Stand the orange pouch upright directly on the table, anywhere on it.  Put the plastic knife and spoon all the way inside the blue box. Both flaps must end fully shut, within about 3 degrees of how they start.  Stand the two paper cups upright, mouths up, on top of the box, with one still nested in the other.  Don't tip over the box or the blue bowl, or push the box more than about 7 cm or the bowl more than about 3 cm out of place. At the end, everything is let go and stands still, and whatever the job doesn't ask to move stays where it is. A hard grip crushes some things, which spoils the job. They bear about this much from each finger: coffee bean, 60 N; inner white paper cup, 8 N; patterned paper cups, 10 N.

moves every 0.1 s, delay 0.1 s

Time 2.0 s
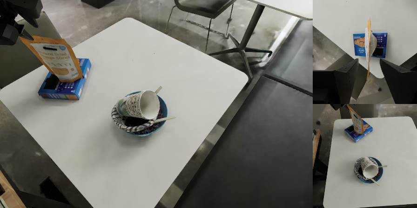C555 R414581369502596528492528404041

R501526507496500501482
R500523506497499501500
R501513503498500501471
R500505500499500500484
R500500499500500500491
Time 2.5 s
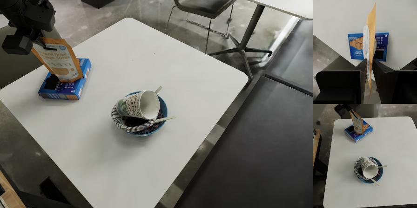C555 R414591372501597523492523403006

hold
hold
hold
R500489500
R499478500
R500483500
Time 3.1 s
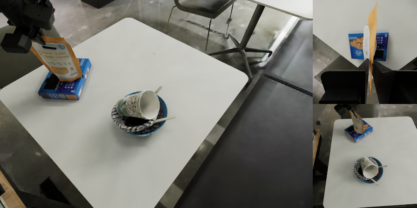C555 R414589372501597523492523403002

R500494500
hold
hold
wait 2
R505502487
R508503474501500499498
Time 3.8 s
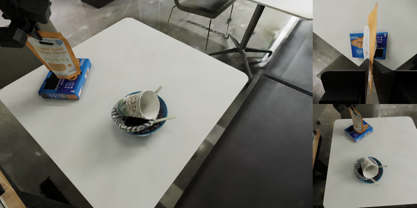C555 R414586371501597523492523403002

R514505457503500499498
R517505447504500500498
R519506441503500500498
R520505439
R520508439
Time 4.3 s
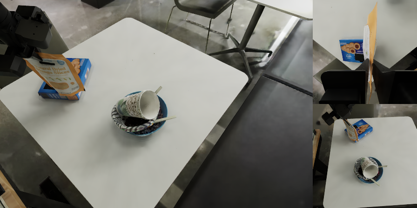C555 R422587347502596527491527404002

R521511439499500500498
R518517444497500500498
R515521450496500500498
R510522466496499500498
R507521479
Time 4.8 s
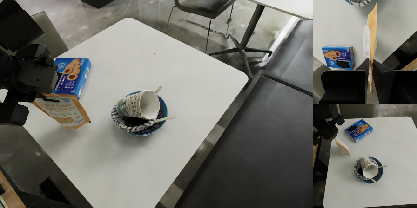C555 R431594320501597524491524403002

R503518491
R501515497
R500508500499500500540
R499503500499500500540
R500500500500500499540
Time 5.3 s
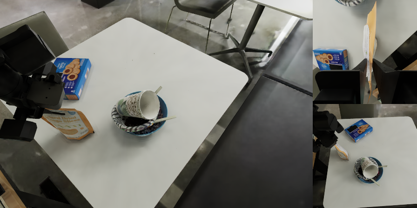C555 R433601316501597523492523403020

R500500500500500500519
hold
hold
hold
hold
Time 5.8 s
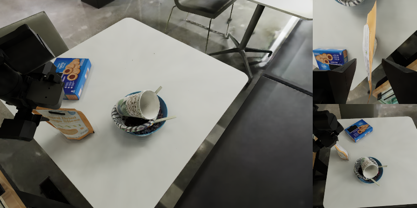C555 R433601316502597523492523403049

R500487497
R499472493
R512459489498502497500
R523454485496503495500
R545465490493505492512
R558479496490506491512
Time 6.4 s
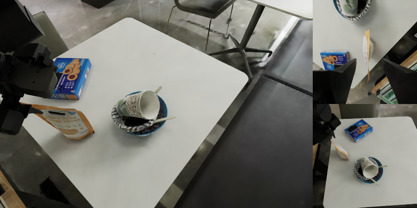C555 R440585312507598520490520403052

R563498508490508493522
R563507517491509493514
R557518527493510495517
R552523533495511496506
R544528534496511497506
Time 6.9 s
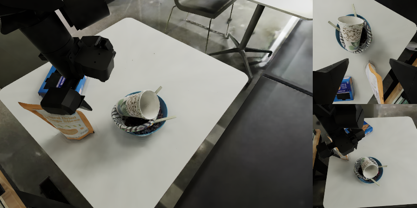C555 R470588319519598502477506403083

R539530533496512498500
R528526524497509499500
R519521516497507500500
R509511507498503500500
R503504502
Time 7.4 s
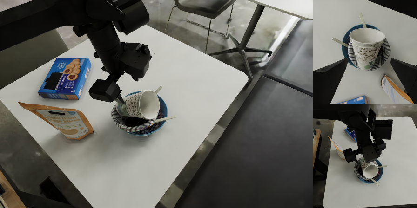C555 R484601332521597492463501407085

hold
hold
hold
hold
R503510500
R506522499
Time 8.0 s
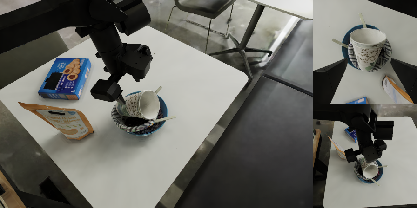C555 R485602332521597492462500407085

R507529498
R508530498
R507528498
R507525499
R503515499500500500495
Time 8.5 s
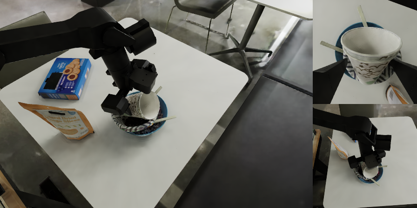C555 R488616331521597492462501407085

R501505500500500500495
R500500500501500500495
R500499500500500500495
R500500500500500500495
R500499501500500500495
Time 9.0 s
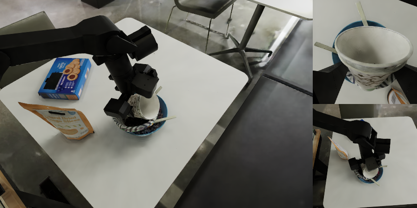C555 R489618331521597492462501407075

R500501500500500500495
R501499500500500500495
R501489499500500500509
R503478498
R504471497
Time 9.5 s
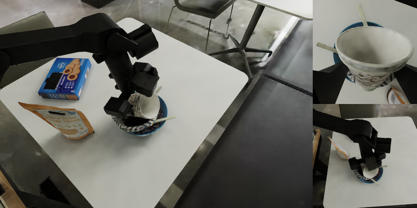C555 R489616331521597492462501408074

R505470497
R503483499
R500494500
hold
hold
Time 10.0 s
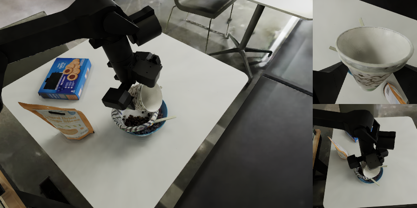C555 R490607330521597492462501408074

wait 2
R490496508503495499500
R480492515505490498500
R465490527508483495500
R455490533510478492500
R449495537510474488500
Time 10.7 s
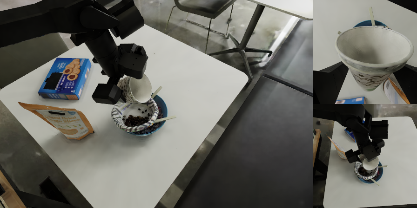C555 R480604337526596504478510403074

R448498537510473486500
R447503537510472482500
R447505538510471480500
R448506537510471478500
R449505537510471477500
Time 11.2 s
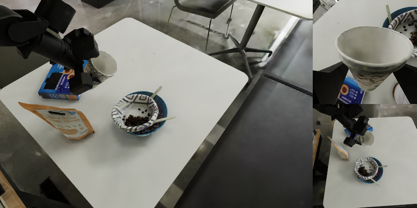C555 R453604356541583538531526409074

R449506536511471476500
R449506535511471476500
R449508534510471476500
R449508534510472476500
R455511529509475478500
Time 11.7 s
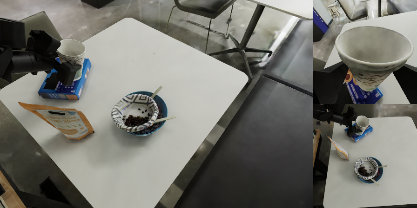C555 R428607373540554574581517443074

R460513524507477481500
R474514515504485488500
R484513510502491493500
R493513505501496497500
R497513502
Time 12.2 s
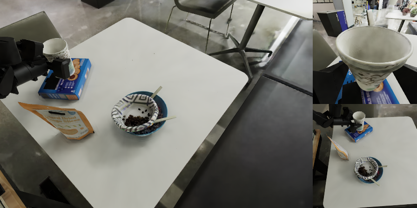C555 R413614382527538588595500470074

R500508500
R500503500
hold
hold
R500501500500500500514
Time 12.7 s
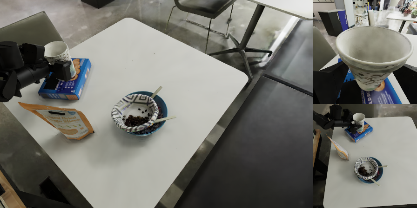C555 R413616382527538589596499471074

R500501500500500500512
R500501500500500500507
hold
R496496488
R492491476
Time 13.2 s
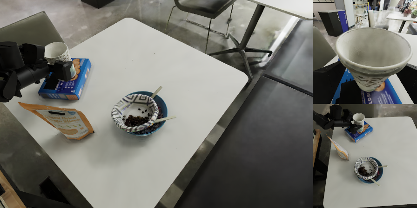C555 R413616382527538589596499471085

R488494467495497493500
R486498465491493485500
R479508469486486475500
R473513474483481470500
R469515482482478469500
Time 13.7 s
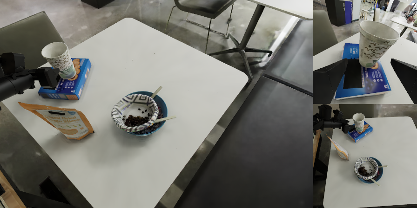C555 R405616367524544587596473487085

R469515488482477469500
R470516492482476470500
R472517493483476470500
R477517495484476469500
R482518496484476468500
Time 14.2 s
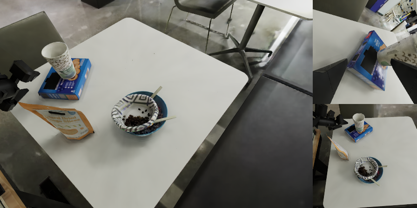C555 R390624360515559579564433538085

R490517498485478469500
R495517499487479469500
R500514501491484476500
R502510502494488482500
R502504502497494492500
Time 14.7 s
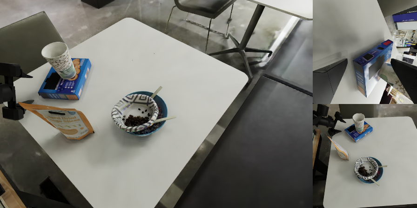C555 R387632359519567572508426567085

R501501501499498497500
hold
hold
hold
hold
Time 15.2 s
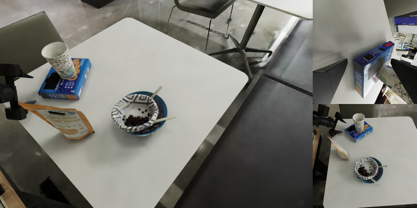C555 R387633360519568571502427569085

R503503506
R506506513
R505504516
R502501516
R501498511
R500497506
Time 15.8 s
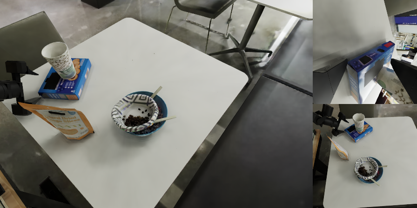C555 R389635365519568571503427569085

R497496503
R494495502
R492494501
R490492501
R492488501
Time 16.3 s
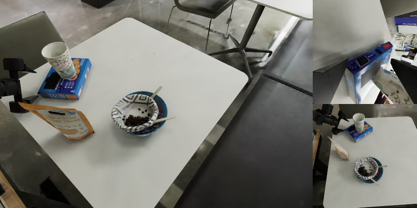C555 R386633366519568571502428569085

R494484501
R500481502
R504479503
R512482502
R516486501
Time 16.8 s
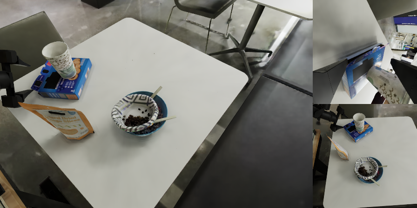C555 R386625367520568571503428569085

R512493501
R504499500
R499509501
R497518502
R497519502
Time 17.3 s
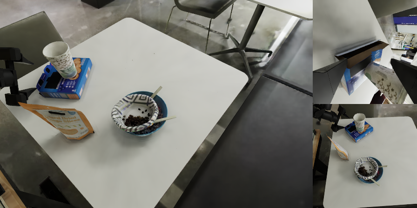C555 R389625368519568571502427569085

R499516501
R496512501
R493509501
R491509500
R491511500
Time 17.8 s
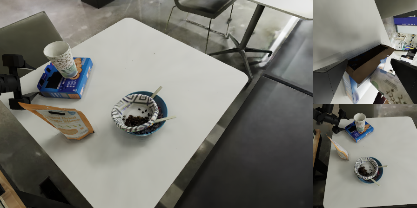C555 R387631368519568571502427569085

R494506500
R496502500
R497488500
R496476500
R497481501
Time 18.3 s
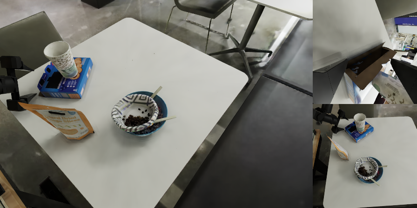C555 R384631368519568571502428569085

R498493501
hold
hold
R501484500501502501500
R502469499502504502500
R514453497507516509500
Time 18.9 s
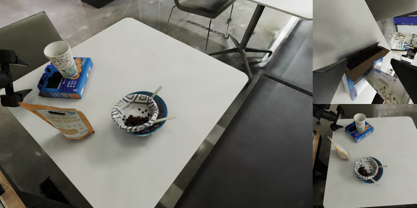C555 R384624368520568571504427568085

R526445495510528516500
R544450493511535519490
R555459491510536519490
R564473490507535517483
R566481490505533517490
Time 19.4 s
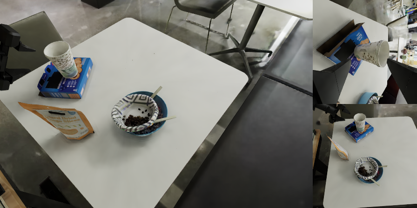C555 R403602366539565565552426542069

R569491490504532517480
R569498490504531517494
R569503489504529516480
R569507488504528516494
R569510489505527517488
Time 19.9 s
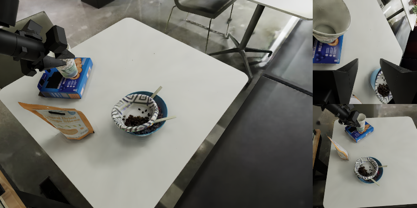C555 R437599361550574544583445499035

R568511489506527518500
R567512489507527517500
R567513489508526516500
R567514491509526516500
R568515491510526516500
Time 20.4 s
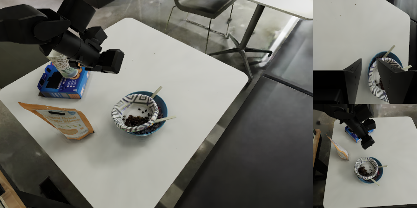C555 R472606355544584530584473453028

R565515492510525514500
R561515493510524512500
R547512495508519508500
R535509495506514506500
R516505499503506503500
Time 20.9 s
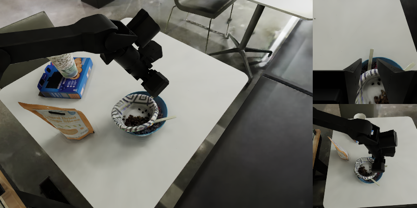C555 R500614352538589526561498421028

R505501500
hold
hold
hold
hold
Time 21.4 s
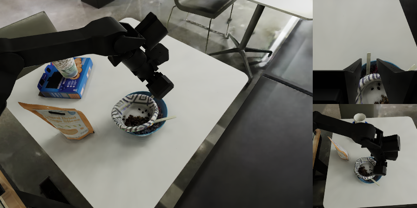C555 R503615352537589526558500419028

R504508503500500500496
R509517506
R511522507500500500492
R510521506
R506512503500500500478
R503504501500500500480
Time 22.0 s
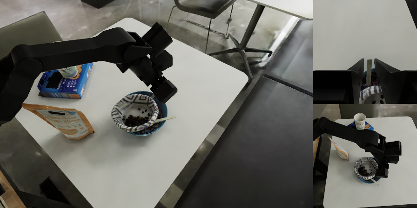C555 R506623354537589526558500419014

R500499500500500500493
R500500500500500500493
R500501500500500500493
R506491504501500498493
R511483508503500496493
R513475510505500493493
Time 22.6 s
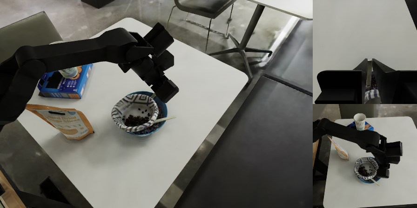C555 R508621355538588527558500419007

R512475509506500492493
R511474507505500492493
R510472506505500492493
R507470504505500493493
R504471503505500494493
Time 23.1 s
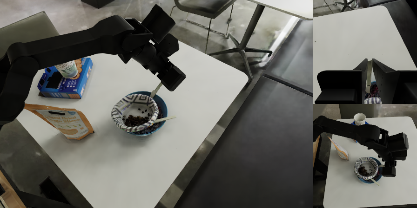C555 R514609359549580535558500419007

R502482502503500496493
R501494501
hold
hold
R489497509499497500493
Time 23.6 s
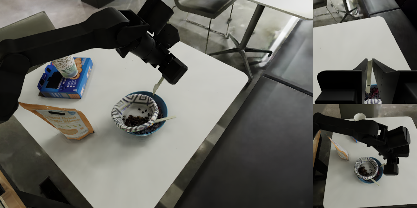C555 R515603360553576537558500419007

R477494518499495499493
R463492530498491498493
R454489537498488497493
R449489541498487495493
R448490542497486494493
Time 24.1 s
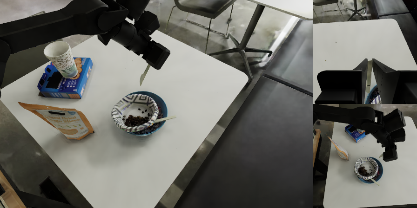C555 R499599372549576543569496427007

R448491542497485493493
R447492541497485493493
R446494541497485492493
R446494540497485492493
R445495538496485492493
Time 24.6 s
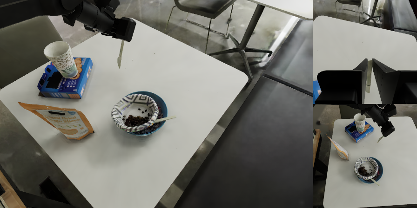C555 R472595393546572552584484448007

R444496537496486492493
R443497535496486492493
R441499533496486492493
R439501529496486493493
R439502526495487493493
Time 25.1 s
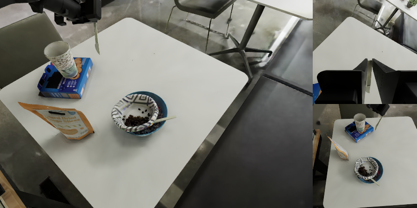C555 R443594411541570558591469473007

R436505521494487494493
R435507518493487494493
R434509512492487494493
R435511508491487494493
R435515502490487494493
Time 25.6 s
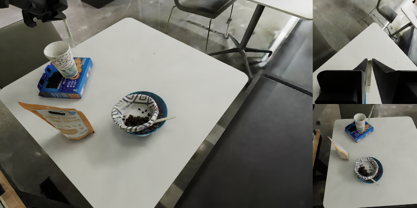C555 R410597420535573559590457499007

R435517497489487494493
R437523490486487494493
R439526485485487493493
R445531478483486492493
R449535473482485492493
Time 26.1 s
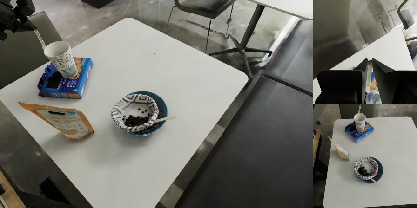C555 R378608415530582549582451530007

R457543469480484491493
R465549466479483490493
R476551467481483491493
R484552469482484492493
R492541477487488494493
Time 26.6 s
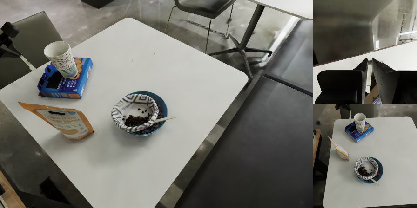C555 R360630398532590529560457567007

R496530483491491496493
R498515491496495498493
R500505497
hold
hold
